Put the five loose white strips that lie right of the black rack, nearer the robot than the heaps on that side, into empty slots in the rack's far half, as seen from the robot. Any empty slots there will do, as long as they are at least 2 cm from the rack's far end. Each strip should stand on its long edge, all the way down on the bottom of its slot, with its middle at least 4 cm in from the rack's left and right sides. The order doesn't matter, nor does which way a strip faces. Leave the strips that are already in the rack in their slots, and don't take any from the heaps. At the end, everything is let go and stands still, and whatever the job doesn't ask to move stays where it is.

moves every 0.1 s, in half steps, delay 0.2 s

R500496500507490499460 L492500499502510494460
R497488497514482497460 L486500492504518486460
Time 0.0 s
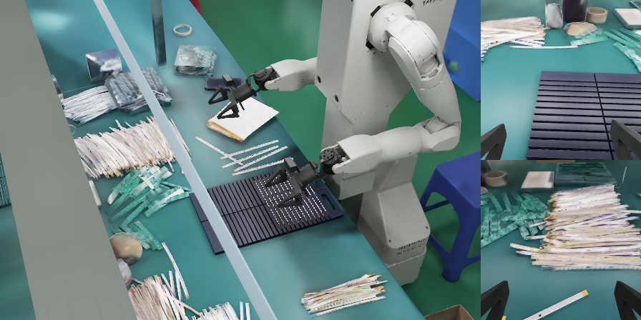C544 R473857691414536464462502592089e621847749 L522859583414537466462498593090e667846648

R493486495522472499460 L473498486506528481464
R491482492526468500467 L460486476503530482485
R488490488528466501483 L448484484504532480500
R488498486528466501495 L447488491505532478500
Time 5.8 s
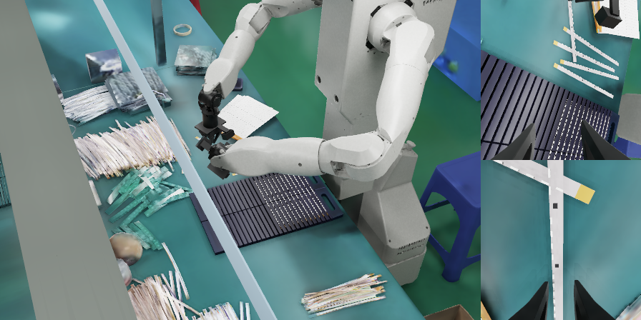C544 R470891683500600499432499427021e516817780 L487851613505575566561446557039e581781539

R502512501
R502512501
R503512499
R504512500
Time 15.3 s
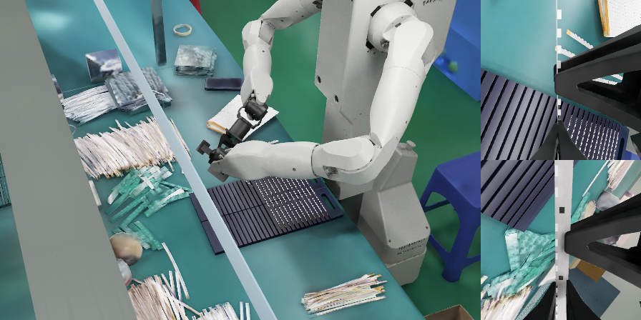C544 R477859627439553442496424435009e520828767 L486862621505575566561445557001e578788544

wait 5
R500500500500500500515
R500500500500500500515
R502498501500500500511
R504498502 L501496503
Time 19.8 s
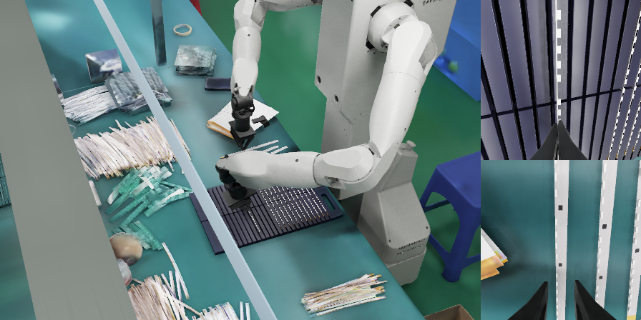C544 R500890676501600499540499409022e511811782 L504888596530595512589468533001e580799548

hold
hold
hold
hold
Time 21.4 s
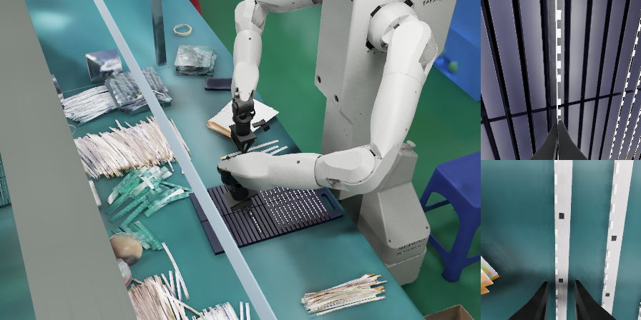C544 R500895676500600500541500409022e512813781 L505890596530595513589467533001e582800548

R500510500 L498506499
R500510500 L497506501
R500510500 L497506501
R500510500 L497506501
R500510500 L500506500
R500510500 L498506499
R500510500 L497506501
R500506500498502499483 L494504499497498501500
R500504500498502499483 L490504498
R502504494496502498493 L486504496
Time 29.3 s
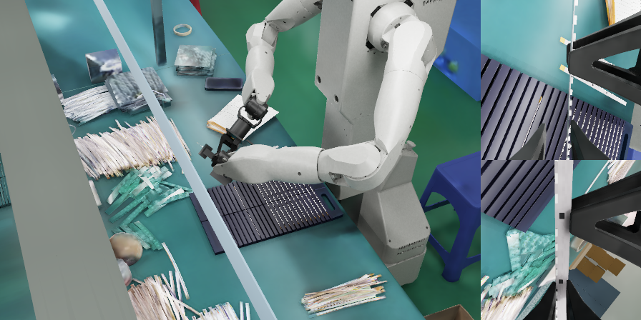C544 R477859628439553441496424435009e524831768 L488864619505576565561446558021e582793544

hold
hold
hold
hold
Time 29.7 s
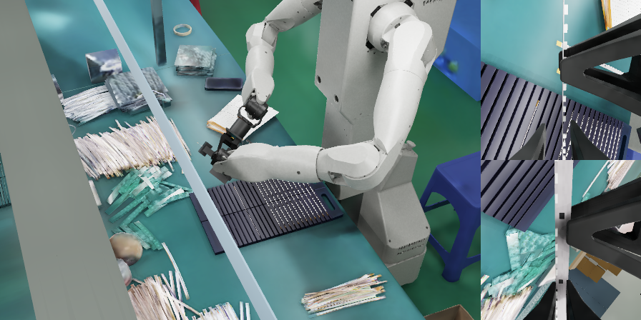C544 R477859628439553441496424435009e524831768 L488863620505575566562446557021e581793544

L500500500500500500479
L498500499500500500479
L498500499500500500492
hold
hold
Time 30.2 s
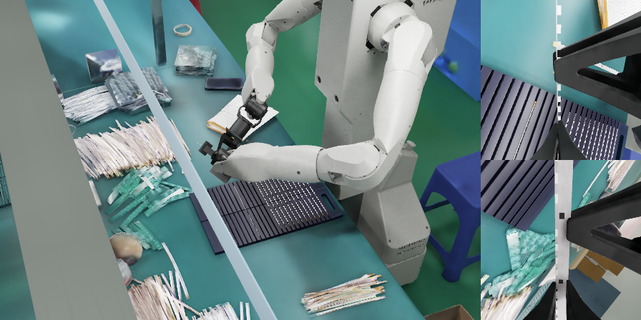C544 R477859628439554442495424435008e524831768 L489863621506574567562445556001e581793544

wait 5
R500500500500500500515
R500500500500500500515
R502500501500500500511
R503498503 L505498504e492480494
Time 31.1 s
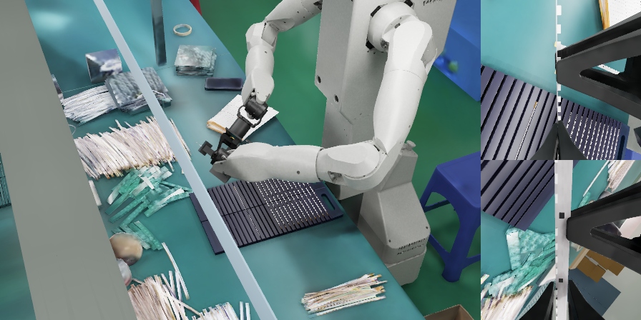C544 R477859628439554442495424435017e524831768 L488863621505575566562446557001e581792544

R509494510509494495500 L509504493494510498500e483466495
R515494515518488493500 L509506478485518500500
R518492529525480493500 L508510462478524501500
R521492537527478492500 L517518455476528501500
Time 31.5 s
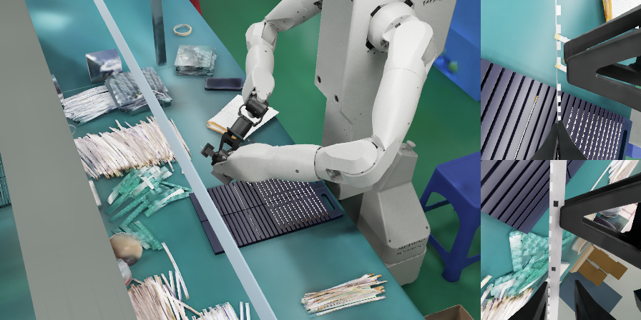C544 R480859629442557442495427432022e523830768 L490865619509577563564447556001e579789544

R524502550528478490500 L524530445474528500500
R525512552528478490500 L526532444477528499500e497496501
R517510538518486494500 L515520461485518500500e507516503
R514516539518486494500 L517528466487516499500
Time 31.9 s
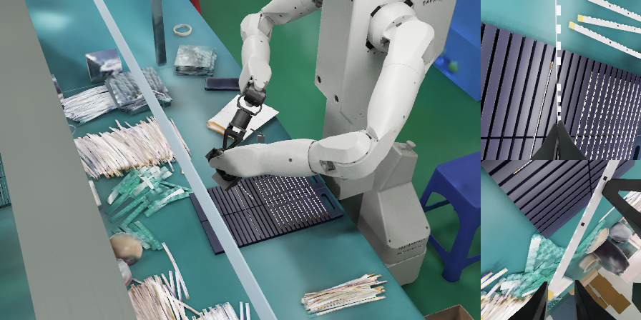C544 R485858636456571446502440420022e518823773 L494870609520587545575457551001e575783543

R521522542523482492500 L540554456483522495500
R520518535520486493500 L534546462485518496500e507518503
R512518538520486493500 L514530471483518499500e503526508
R521528544525478491500 L514538471481524498500
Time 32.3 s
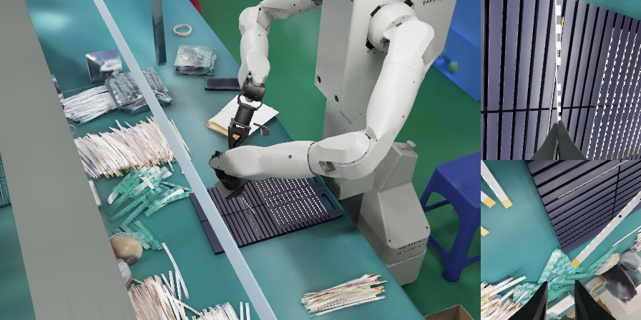C544 R490862643466581452509452413022e516819778 L498877600526592531581462544001e575783544

R523536553529476488500 L526552474480524496500
R518538554531478489500 L517542490486518496500e496528515
R517542551530478491500 L504528500494510499500e506542516
R517544546528476490500 L505530509
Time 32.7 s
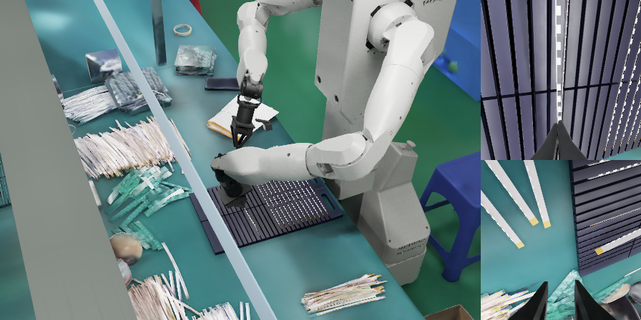C544 R494867650477589461518464408022e514816780 L500883594529594516587467537001e574786545

R516548544529476488500 L522538505
R510548543530480491500 L519530502
R502530525518488494500e499508491 L508516501e516536509
R503526512516486494500e501512483 L503508503e518538510
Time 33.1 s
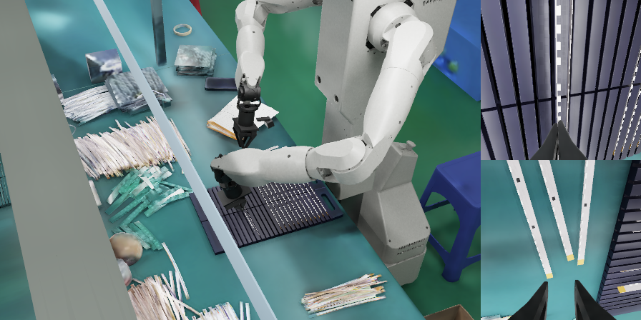C544 R500877662491598480533484407022e512814780 L500887594529595512588468534001e575792547

R508530512518484493500 L512510507
R508534512518486493500 L526520505501500492500
R504526506514488493500 L519514502
R500522504513490495500 L507506499e512518503
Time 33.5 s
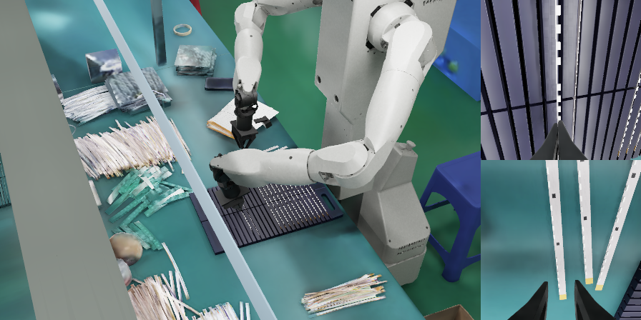C544 R500882665496599491541493409022e512815778 L498886594527595512589470534001e576796549

R496516500510492498500 Le514520504
R497514497 L507508503
R498514499 L514512502
R499518502
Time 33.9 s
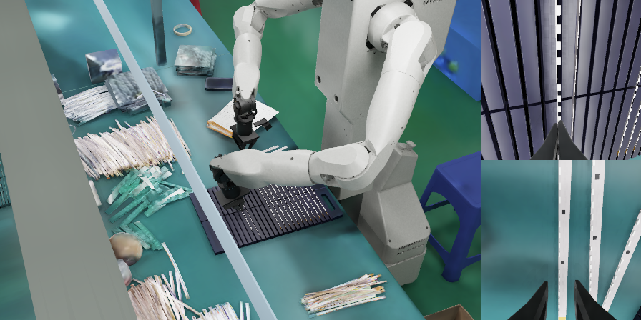C544 R501887666501600499548499412022e511816774 L499887594529595512589469534001e577798549

R497512501 L492492499
R497510501 L494494499
R500510500
R499510502
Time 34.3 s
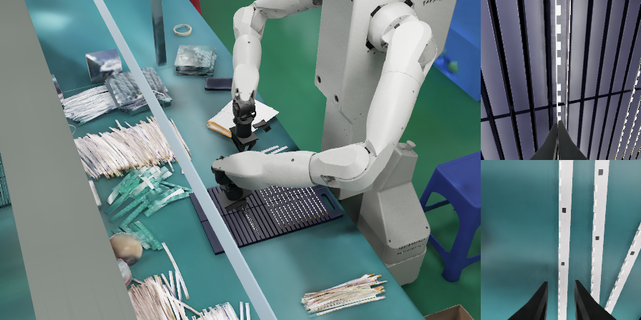C544 R501888666501600499548499412022e511817773 L501888595530595512588467534001e578799550

R502506501
hold
hold
hold
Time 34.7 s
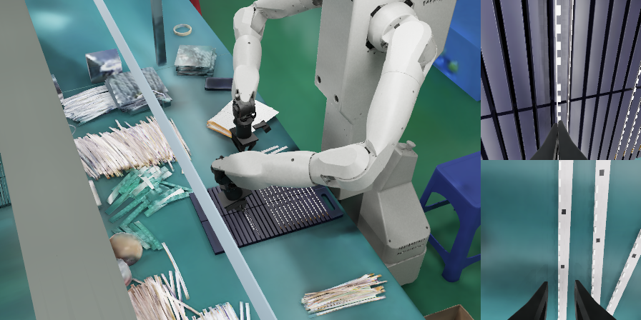C544 R501889666501600499548499412022e511817773 L501888594530595512588468534001e578799550

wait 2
R499512502 L504504502
R498516499500502500500 L504506502
R500520500 L506508502
R503514499 L506506502
R502512501 L504508502
R500512500 L502510501
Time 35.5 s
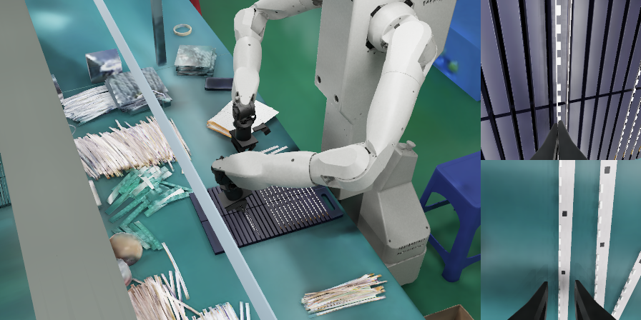C544 R501892666501600500548499412022e511818772 L501889595530595512588467534001e578799550

R500512500 L502512501
R500510500 L502512501
R500506500 L501508503e507512505
L501506503e507512503
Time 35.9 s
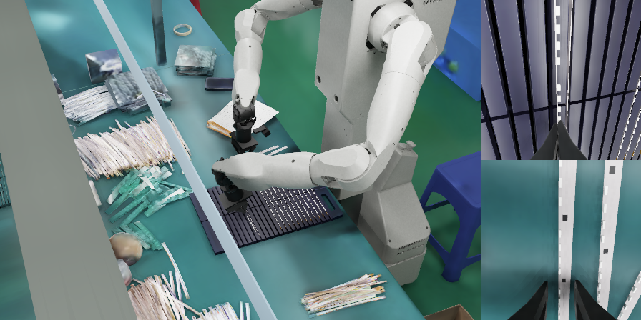C544 R501894666501600500548499412022e512818772 L502890594531594512588467534001e578799550

L503508503
L503506503
L503506503
L504506502
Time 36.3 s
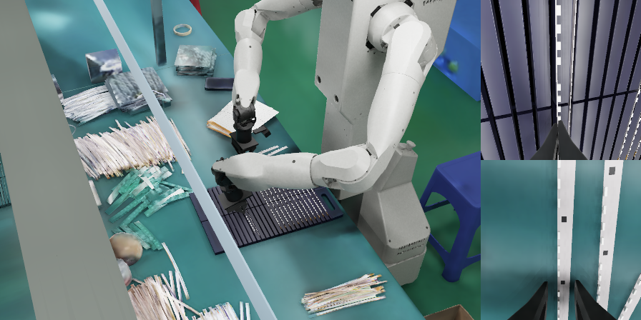C544 R501895666501600500548499412022e512819772 L501890594530595512588468534001e579801550

L504506502
L503506503
L504506502
R498502499500502500484 L497504501500502500500
R498502499500502500484 L494502499
R502502496498502499492 L490502498
R504502495 L486502496
R504502495 L488504497499502508500
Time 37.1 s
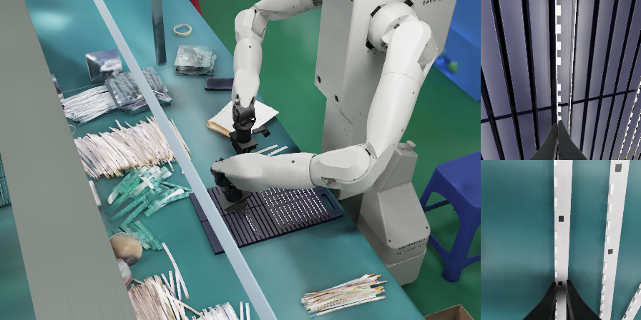C544 R500895667500600501547500412009e512819772 L501890594531594513588467534001e578801551

R504502495 L490504498496502514500
R504502495 L493508497491502522500
R503502497 L494508498488502528500
R504502495 L498510499487502531500
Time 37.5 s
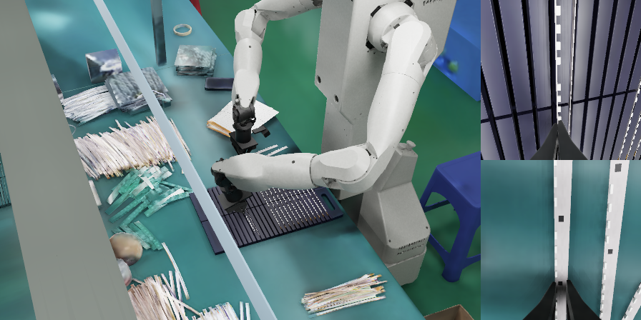C544 R500895667500600501547500412009e512819772 L501890594529595512588468534001e580801550

R504502495 L502512501488502534500
R504502495 L509510499490500528500
R504502495 L512504498492500523500
R504502495 L510502498495498511500
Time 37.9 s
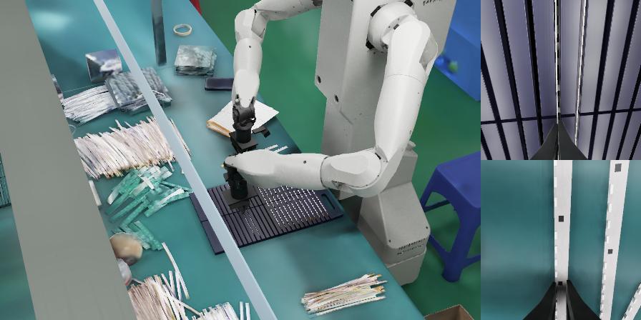C544 R500895667500600501547500412009e512819772 L500892595508600504593491535001e586803548

R504502495 L510502498
R504502495 L506502496
R504502495 L506502496
R504502495 L506502496
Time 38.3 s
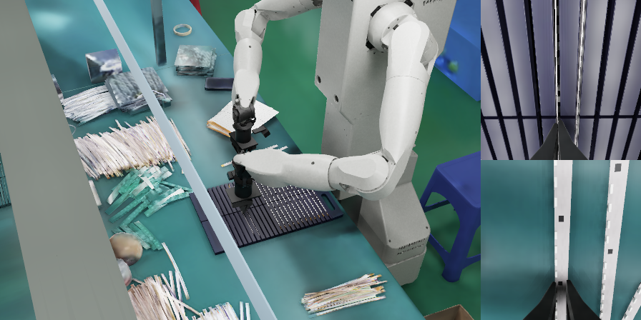C544 R500895667500600501547500412009e512819772 L500892595499600501594500535001e591804546

R504502495 L506502496
R504502495 L505502498
R504502495 L505502498
R504502495 L505502498
R504502495 L505502498
R504502495 L505500498
R504502495 L503502497
R504502495
R504502495
R504494495 L499500497501500498514
R504488495 L493500495501500498514
R502476496 L495500496501500498511
R500466500 L489498495
R495452491492506503500 L489488495
R485438485485514509500 L489478495
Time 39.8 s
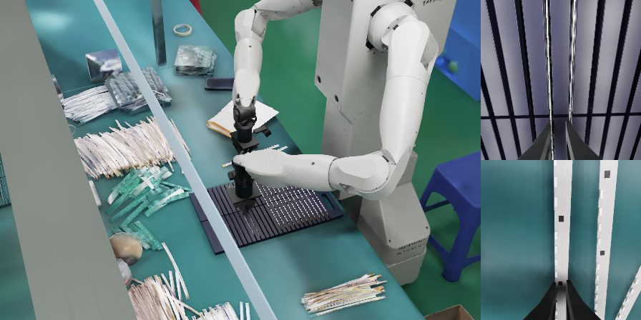C544 R502893666502600500547499412008e512818772 L501892596502600503594497535013e591804546

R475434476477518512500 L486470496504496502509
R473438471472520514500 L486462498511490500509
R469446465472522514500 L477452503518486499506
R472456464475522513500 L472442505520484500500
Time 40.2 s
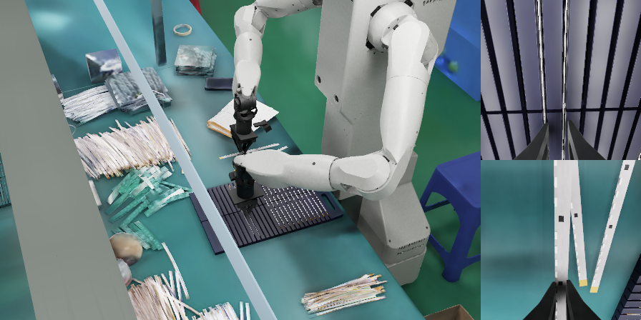C544 R499884662497599490540492409008e511816775 L503891595504600503593495536017e592803546

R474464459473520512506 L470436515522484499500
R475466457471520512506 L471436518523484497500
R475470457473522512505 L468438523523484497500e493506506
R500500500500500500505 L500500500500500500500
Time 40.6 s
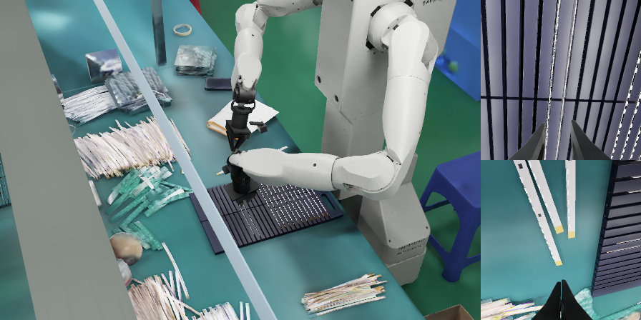C544 R491873653482593470526475407001e513816777 L501881597508598520587484546022e593802545

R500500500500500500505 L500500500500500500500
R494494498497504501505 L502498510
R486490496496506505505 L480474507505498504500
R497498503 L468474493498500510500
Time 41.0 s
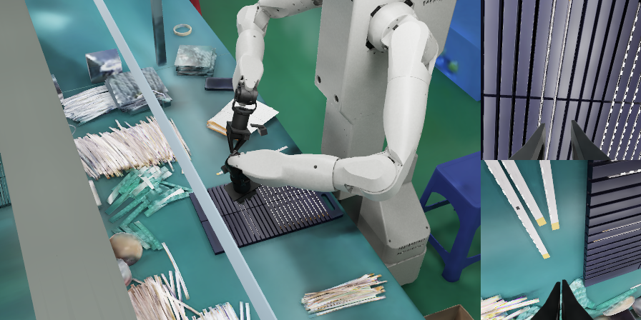C544 R491872650479591465523470408002e514818777 L502880597511596524585478548022e594803545

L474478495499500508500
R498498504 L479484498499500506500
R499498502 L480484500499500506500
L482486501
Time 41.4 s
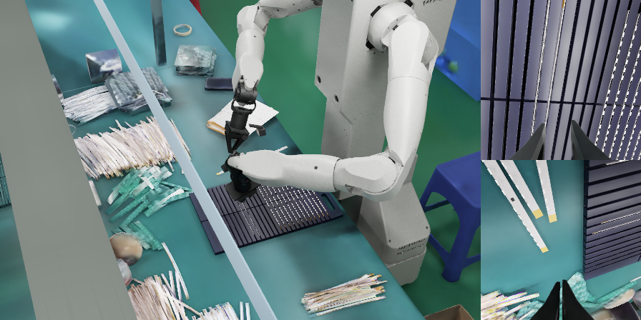C544 R489872649476590463522468408002e514818777 L503879599512595527584475549022e594803545

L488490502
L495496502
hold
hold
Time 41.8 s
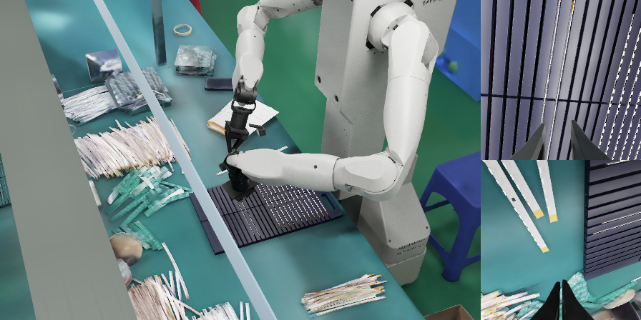C544 R489872649476590464521468408002e514818777 L500877598510596527584478549022e594803545

R499490502508494497520 L498480504507494499518
R498480504517486492520 L498462506515488496518
R491494501519482491512 L487442510519484495511
R482512497518482493500 L483438508519482495500
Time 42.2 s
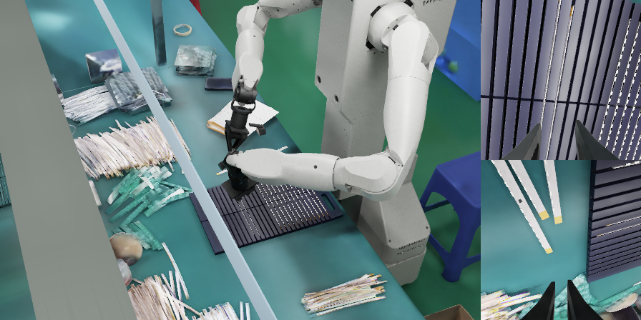C544 R489871651479592468523473407015e513817776 L499875599509595530583476550034e593803545

R486524498517486492500 L485448509517484496500
R494530498515488491500 L478454517515486496500
R498536499517486492500 L472454525516488494500
R497540501517486492500 L464450533518488494500
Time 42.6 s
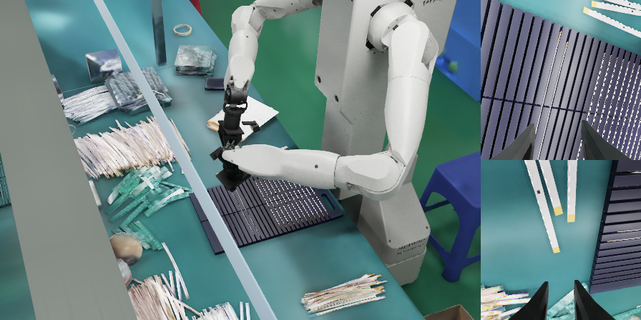C544 R486872651486596476532482407022e509815771 L495863601506591542577469555040e593802544

R495524496511490496500 L465454522512490498500
R497522497511488494500 L448440515513486501500e461440485
R499526497515486491500 L450446511513486501500
R497528497514488493500 L462464512513488499500
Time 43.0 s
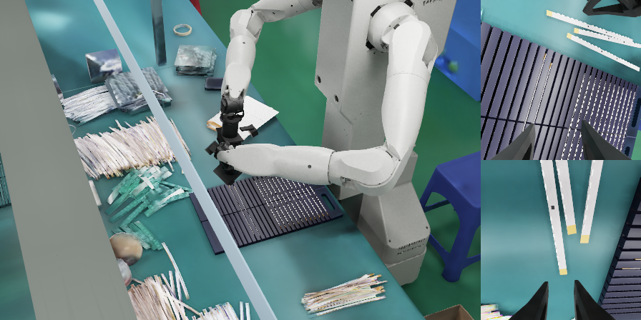C544 R486880652493599487540490409022e507817766 L492856608508584553571458557040e588795543

R500520496511492496500 L477478514510492498500
R503518497511490496500 L487494514511492496500e489488500
R502518496511490494500 L487494510510492498500
R500516496509492495500 L482486506509492499500
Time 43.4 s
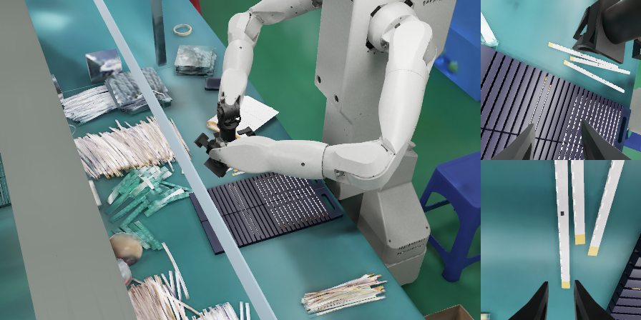C544 R486885652497600495546497411022e505817761 L485849610504579561566452558040e584790542

R501512494 L488490502504496500500
R502514496e490490493 L498502504e492474494
R503516499e490490498 L503506503e489464491
R497508501
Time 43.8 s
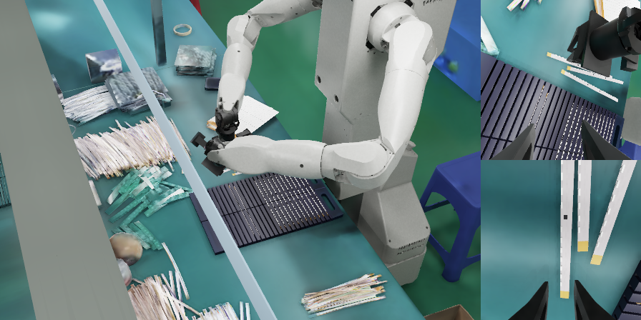C544 R486888652500600500550500413022e504817758 L483847611502576565563449559040e583789542

R494502498 L483480493
R496506498 L490486498
R498506499 L503506497e496476494
R500504500e494492499 L507510499e496476494
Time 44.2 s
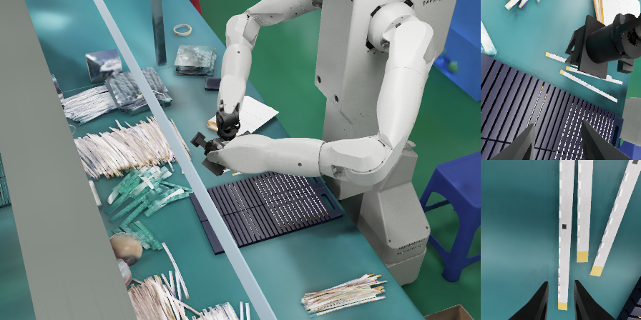C544 R487890652501600501551500414022e503816757 L482847612502576565563449559040e582785541

Re494492499 L502504496
L490488498
R497498497 L496494500
L506506502
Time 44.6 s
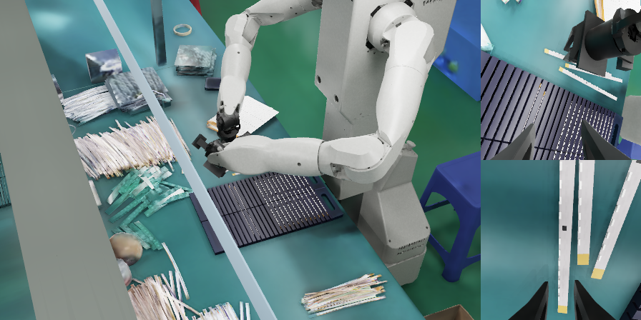C544 R487891652500600501551500414022e503816757 L483848612503576565563448558040e581783541

L504506502
L502502501
hold
hold
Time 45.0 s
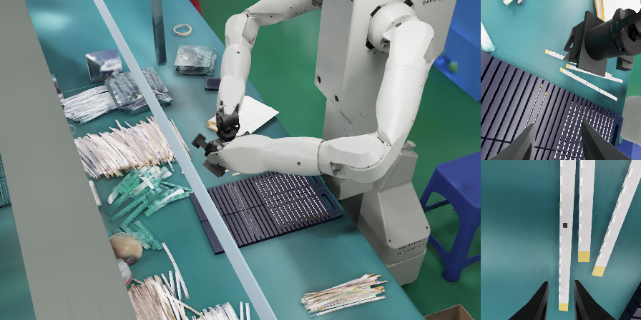C544 R486891652500600501550500414022e503816757 L483848612503577564563448559040e581783540

hold
hold
hold
R499508497
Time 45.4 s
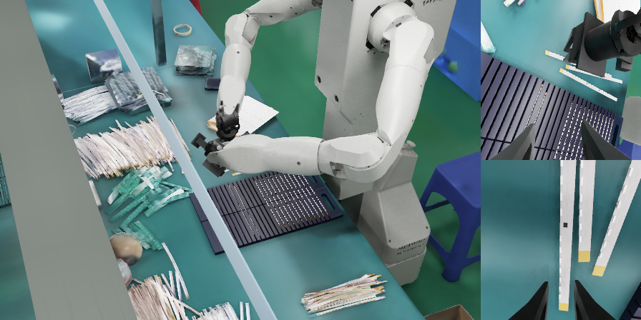C544 R486891652500600501550500414022e503816757 L483848612503576564563449559040e581782540

R497514497500502500500
R497516497
R500512496
R501510498
R502514501e494494498
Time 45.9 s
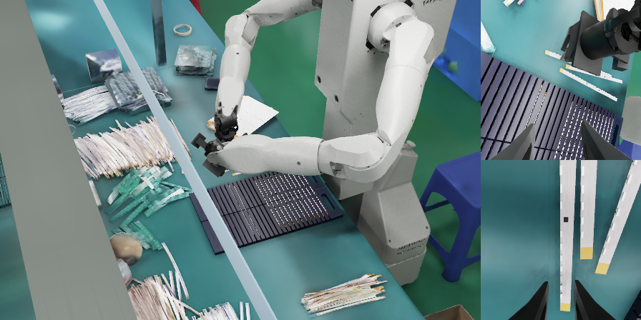C544 R485892651500600500549500413022e502816756 L483848612503576564563449559040e581782540

R504516502e493492497
R500512500
R496506500
R497504501
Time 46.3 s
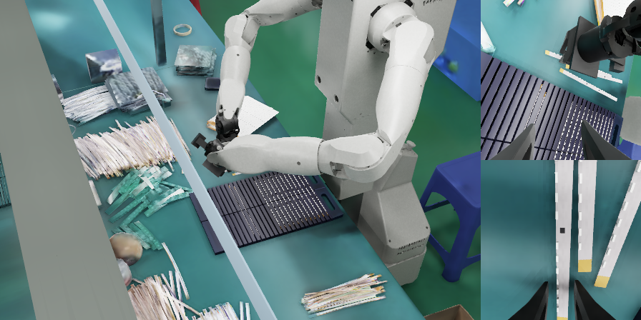C544 R486895651501600500549500413022e502816756 L483848612503576564563448559040e581782540

R499504502
hold
R499504502
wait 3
R497502501500502500484
R497502501500502500484
R501500498498500499494
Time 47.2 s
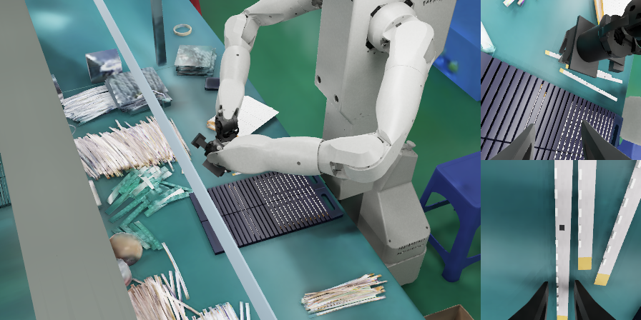C544 R485895651500600500549500413017e502815756 L483848612503576564563448559040e581782540

hold
hold
hold
hold
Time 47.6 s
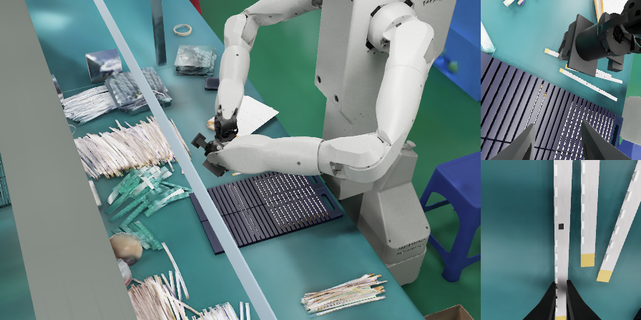C544 R485895651500600500549500413009e502815756 L483848612503576564563448559040e581782540

R500492500
R500486500
R501478498 L499502502
R503474499
R497464497492508503500 L500502504e495482496
R492452494483514508500 L501500507e493480495
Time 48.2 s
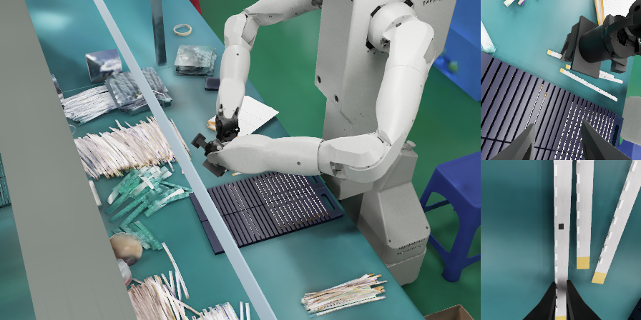C544 R486893651501600500549500413009e502815756 L483848612502577564563449559040e581782540

R492448494476518511500 L498496504
R493448495473522512500 L492490503
R499454493474522511500 L497494507
R498456488474522511500 L501500509
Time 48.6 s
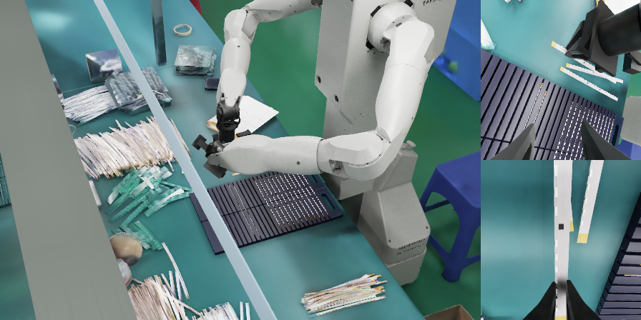C544 R484884648495599490542493410009e501813760 L484849612503577564562448559040e580780540

R494458482471522512500 L502500510
R493460480471522512500 L502502510
R492464479473522512500 L501502509
R494468478473522512500 L501500509
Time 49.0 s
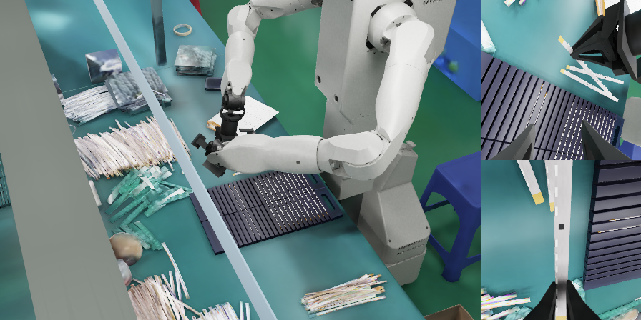C544 R482873644482593470527475407009e505813768 L483849612502577564562449559040e580780540

R495470476471520512500 L501500509
R497472477471520512500 L501500509
R494476478473522512500 L502500512e496492500
R495478476472522510500 L502500512e494490499
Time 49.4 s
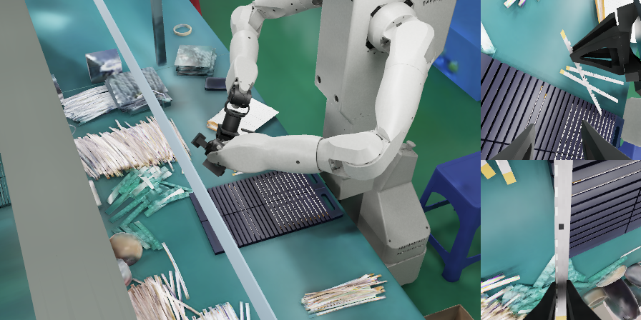C544 R480866639467583455516458411009e508815771 L483848613502577564563449559040e580780540

R496482474472522510500 L502502510
R498482473471520512500 L495494507
R501486477471520512500 L497494507
R502488479472520510500 L499498508
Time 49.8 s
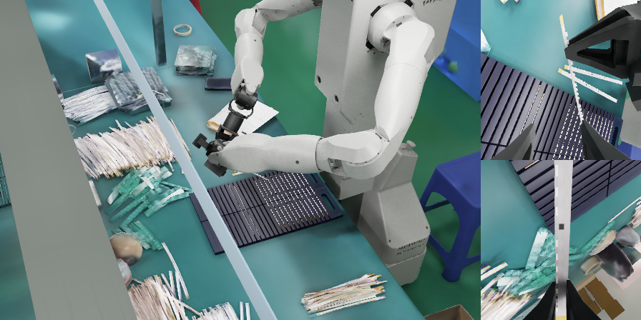C544 R477862636454572448507444417009e512819772 L484850614503577564562448559040e579779540

R504492486477518508500 L499498508
R505494489482514506500 L499498508
R505492489489508500500 L500506511
R501488487493504497500 L500510515
